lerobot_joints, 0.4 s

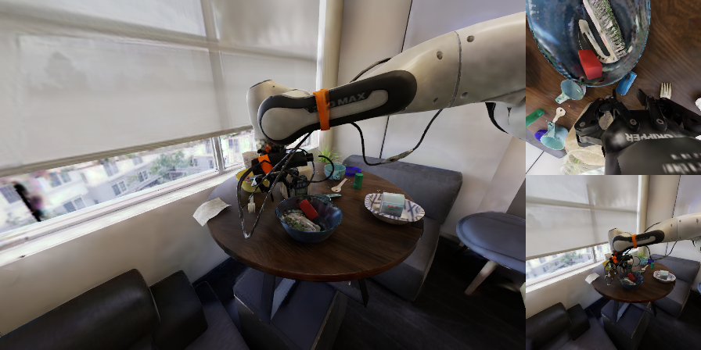R joints 18 43 -4 -58 -6 96 61, 718 163 52, -4 -14 -99, 70 71 -13, 52. Camera 372 550 348, 69 -62 -38, -69 -72 -7
{"j1.pos": 17.6, "j2.pos": 42.7, "j3.pos": -3.8, "j4.pos": -58.1, "j5.pos": -5.7, "j6.pos": 96.3, "j7.pos": 61.3, "grip.pos": 59}

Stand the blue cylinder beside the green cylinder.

{"j1.pos": 17.1, "j2.pos": 42.2, "j3.pos": -3.4, "j4.pos": -61.6, "j5.pos": -5.0, "j6.pos": 99.1, "j7.pos": 60.6, "grip.pos": 58}
